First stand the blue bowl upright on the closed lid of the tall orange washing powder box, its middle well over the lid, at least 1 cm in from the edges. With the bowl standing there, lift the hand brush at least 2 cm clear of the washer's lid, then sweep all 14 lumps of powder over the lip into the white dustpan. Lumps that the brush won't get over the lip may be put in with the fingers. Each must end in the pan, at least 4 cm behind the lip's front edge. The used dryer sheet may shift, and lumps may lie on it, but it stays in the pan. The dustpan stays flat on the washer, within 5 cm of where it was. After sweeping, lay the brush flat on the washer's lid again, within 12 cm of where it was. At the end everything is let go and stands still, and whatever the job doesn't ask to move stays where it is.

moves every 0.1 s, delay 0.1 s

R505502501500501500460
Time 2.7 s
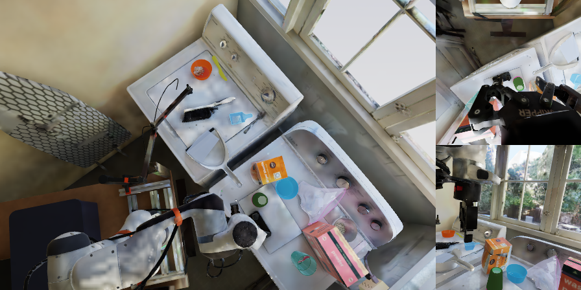C579 R519765224501600500481500598084e402684196

R509504502501503500460
R523509504502506500463
R537514506504510500473
R556520509506515500482
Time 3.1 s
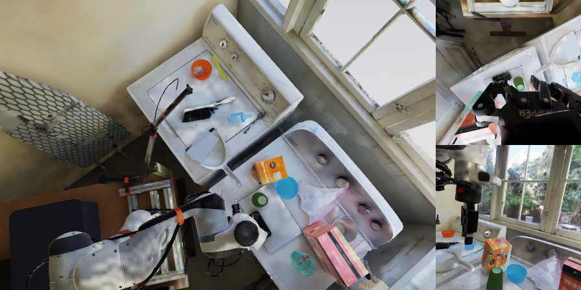C579 R521767225502600500483500599057e405684197

R570525510508518500492
R581530510509521501500
R586532511509522502500
R588535512509523502500
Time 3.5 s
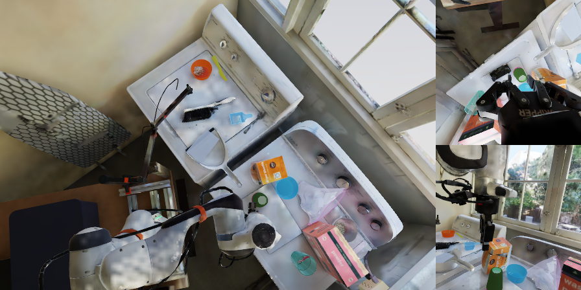C579 R538774228504600507500493600045e420681201

R589536513508522502500
R584541516507520501500
R579545518507518501500
R568551521506514501500
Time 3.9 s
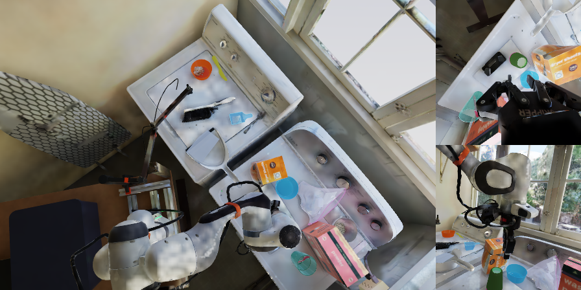C579 R563787233505599515522485596045e447683206

R559555522504511501500
R547553522503507500500
R537548523502505500500
R527535520502503500500
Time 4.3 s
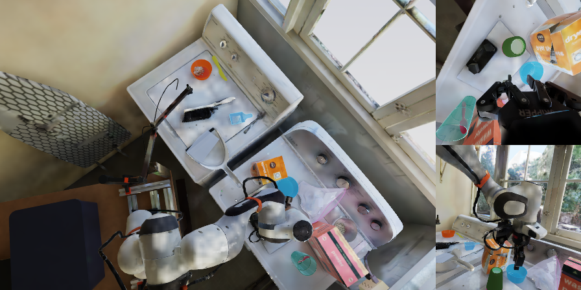C579 R575802237505598517530482594045e463689209

R520523516
R515510511
R511502507
R508498505
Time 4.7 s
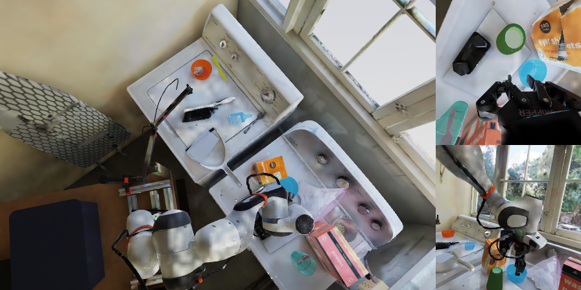C579 R579811241505598517530482594045e470693211

R506497505
R505498505
R504499504
R503500503
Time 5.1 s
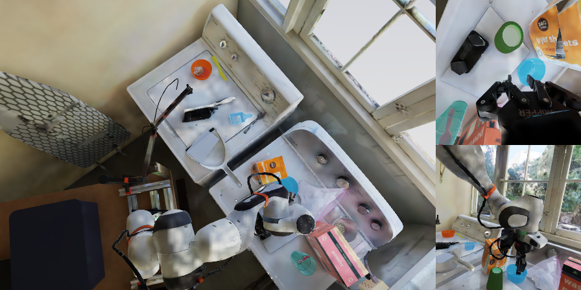C579 R580810242506598518531481593045e471694211

R502501502
hold
hold
hold
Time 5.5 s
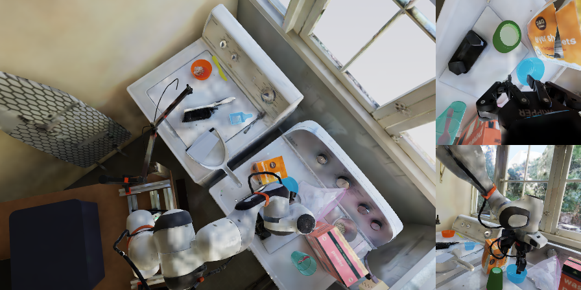C579 R581810242506598518532481593045e471694212

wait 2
R501504501
R502509502
R504522505
R507533508
R507541510
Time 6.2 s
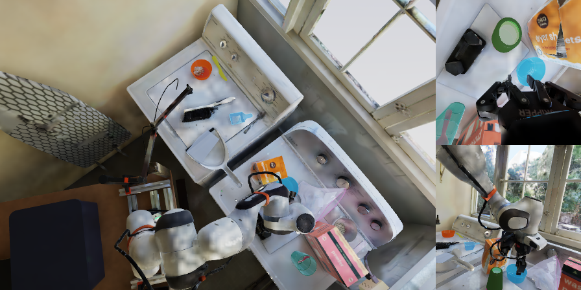C579 R581813243506598518532481593045e473695212

R507544510
R506539508
R506532507
R505522505
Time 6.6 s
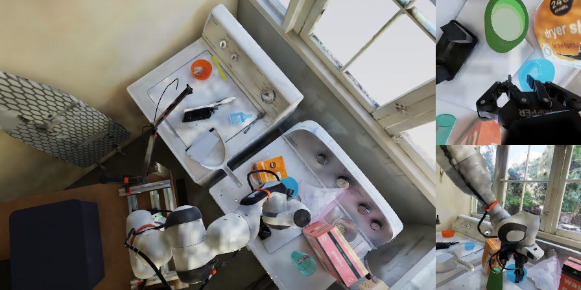C579 R582827246506598518533481593045e479700214

R504514504
R503507502
R502502501
R501499501500499499460
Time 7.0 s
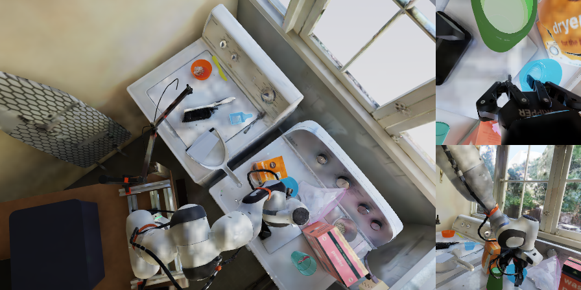C579 R583831247506598518533481593045e482703215

R501499500500499499460
R500499500500499500460
R499499500500499500469
R499500500500499500478
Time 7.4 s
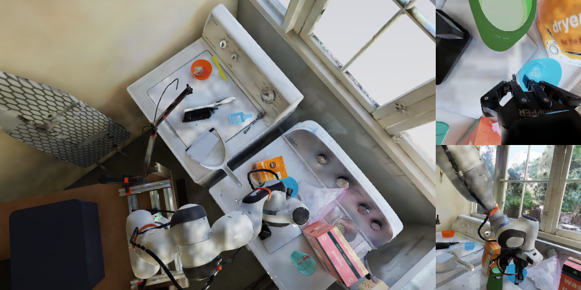C579 R584831247506598518533481593013e482703215

R499500500500499500488
R497501499500499501495
R494503498
R494503498
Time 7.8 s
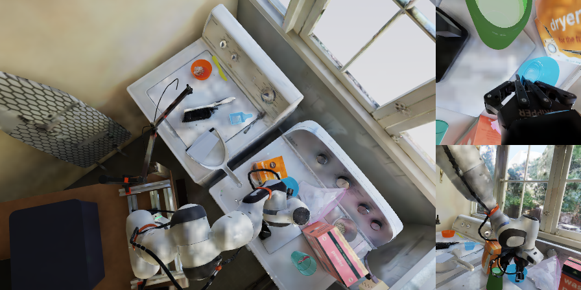C579 R585830247507598518533480593004e482703215

R494503498
R494503498
R494503498
R495503498
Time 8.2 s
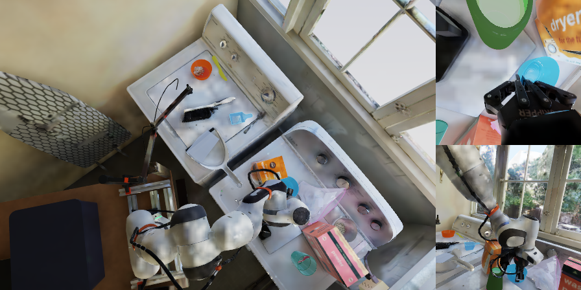C579 R585830247507598518532480593004e482703215

R495503498
R495503498
R495503498
R495503498
R495503498
R496496496
R497490494
R500472488
R503454482
R508435478500502500497
R512422476500505499497
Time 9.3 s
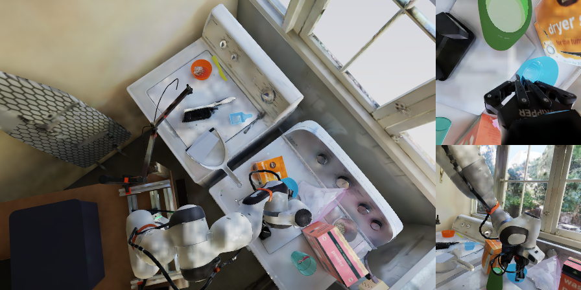C579 R584824245505598519532481593004e479700214

R513410477499511498497
R512405478499517499497
R511401479498524499497
R510399480498529499497
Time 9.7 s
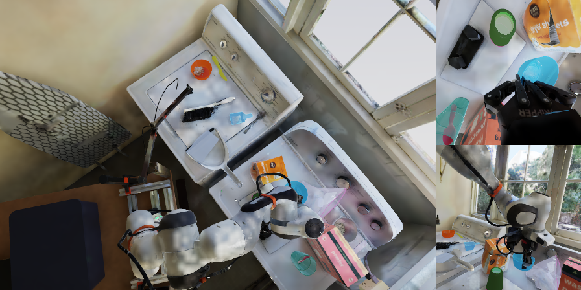C579 R588800239507598519543480588004e472694211

R513405475498533499497
R516411469498535499497
R524430456499536499497
R532447444499536498497
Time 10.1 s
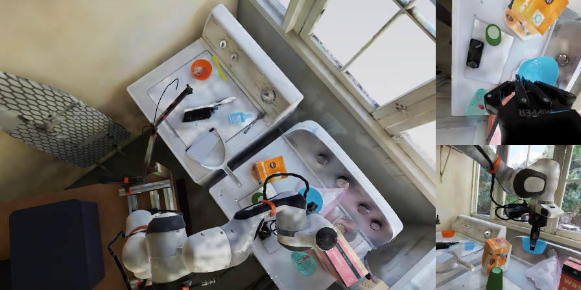C579 R591775231513598516568479570004e466690208

R538468434500535498497
R542482428500534498497
R546492427500532498497
R548497430500531498497
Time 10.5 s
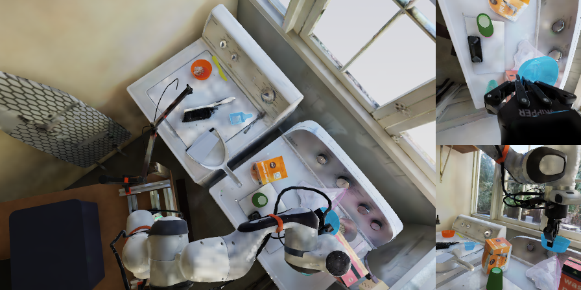C579 R600768211519597512586478545004e468691206

R543504445501525498497
R538509459501519497497
R531511475501512497497
R526510485500509497497
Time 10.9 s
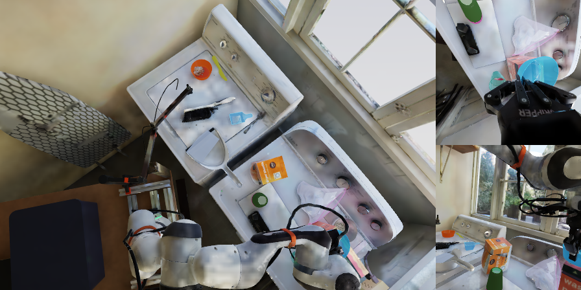C579 R607773197520598509593478529004e474695204

R522502492500506496497
R518495495500505496497
R515495496500505497497
R514495496500505497497
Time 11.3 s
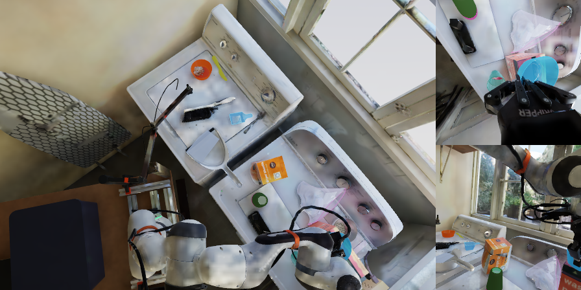C579 R610776195521597508594478527004e477697204

R514495496500505497497
R513495496500505497497
R512494496500504497497
R508494497
R505495498
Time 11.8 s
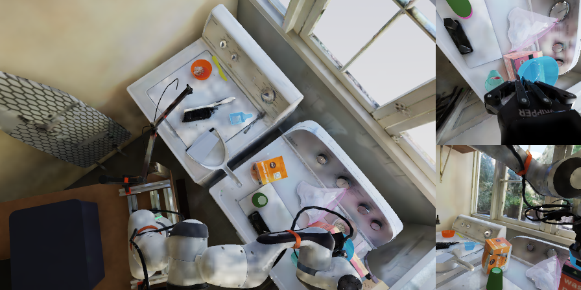C579 R612776194523597508594476523004e478698204

R502496499
R500498500
hold
R498500501
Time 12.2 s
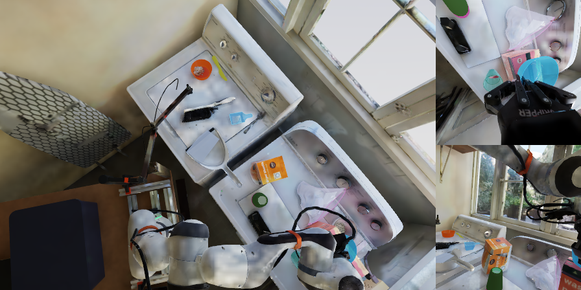C579 R614774194524597507594475522004e479699204

R498500501
R498501501
R498501501
R498500501
R498500501
R498501501
R498501501
R498500501
R498500501
R498500501
R498501501
R498500501
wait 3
R499503501
R499506501
R499508500
R500509500
R501508500
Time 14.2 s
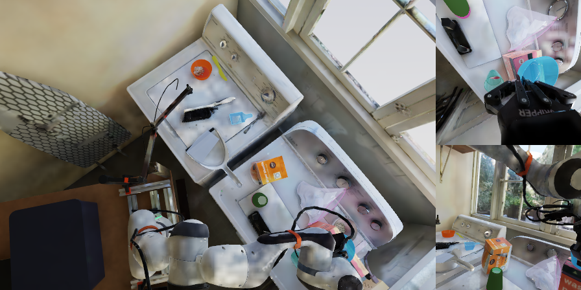C579 R613776194523597508594476522004e479699204

R501508500
R501508500
R500508500
R500508500499499500527
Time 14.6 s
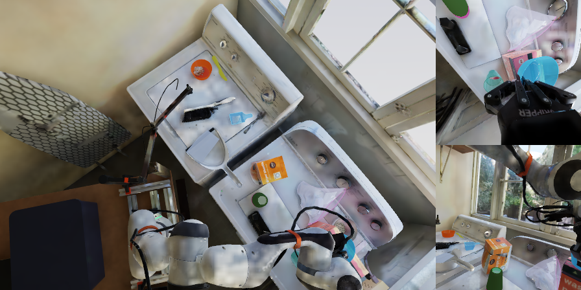C579 R613776194524597508594475522004e479699204

R500508500499499500527
R500507500499499500524
R502504499499499500515
R502502499499499500506
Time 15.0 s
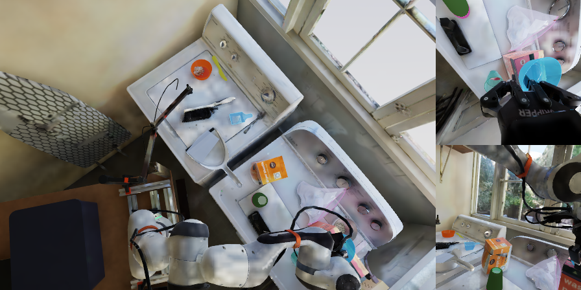C579 R612778194523597508594476522031e479699204

R502500498
R502500498
R502500498
R502501498
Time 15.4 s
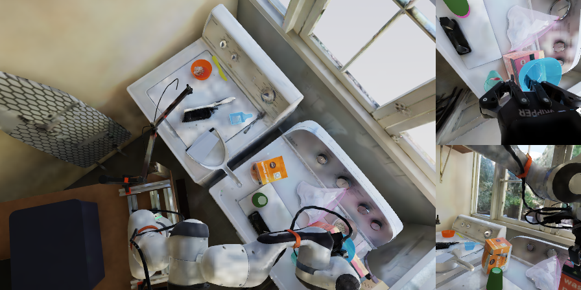C579 R613778194523597508594475523031e479699204

R502501498
R502500498
R502500499
R502499499
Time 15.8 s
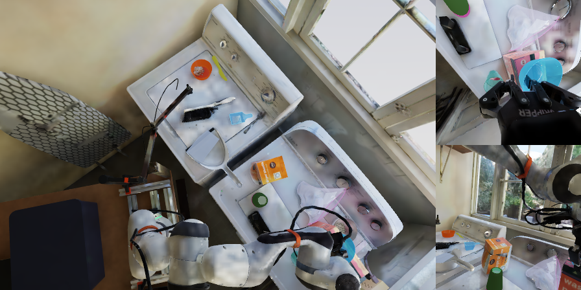C579 R613779194523597508594476523031e479699204

R502499499
R500492499
R498486498
R492469499
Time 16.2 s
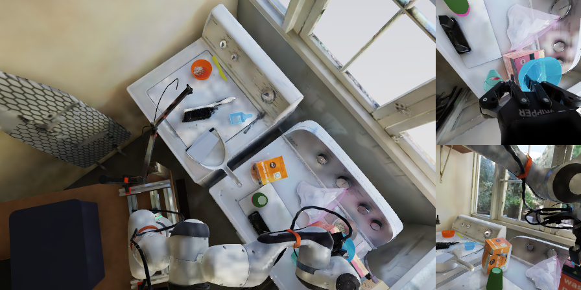C579 R613778194524597507594475523031e479699204

R485455499500499501500
R466453512499494502500
R449455525498489503500
R432471545497482503500
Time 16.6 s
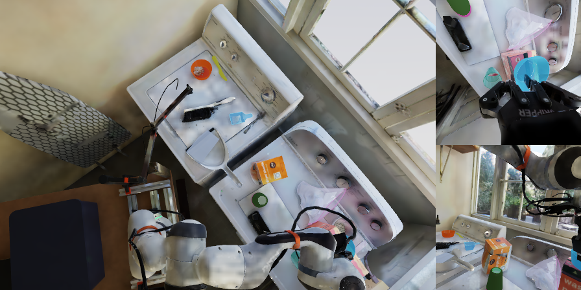C579 R611766195525597506592474528031e474695204

R419487560496477504500
R409498568495474505500
R405503569495473504500
R405505567495472503500
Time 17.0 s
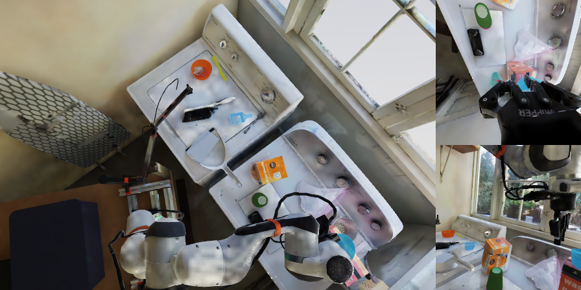C579 R596761211521598506585479548031e462688205

R407505564495471502500
R411507563495470502500
R414509563495470501500
R419511564495469501500
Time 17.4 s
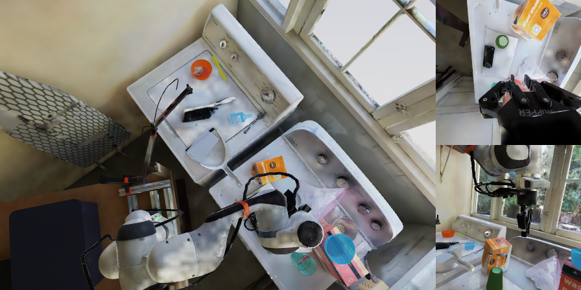C579 R573762232516599505567485572031e445682206

R422513564495468501500
R426514565496467501500
R430515564496467501500
R433515563496467502500
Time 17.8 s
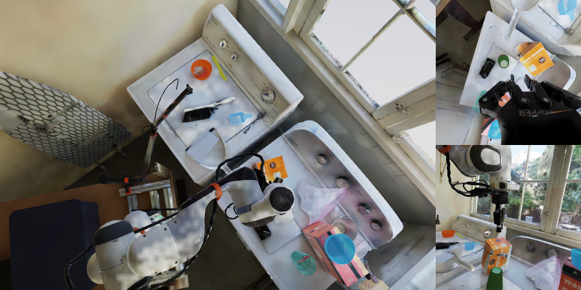C579 R552765255512599505540490591031e435681206

R435516563497467502500
R437516563497467502500
R438516564497467503500
R440518566497468503490
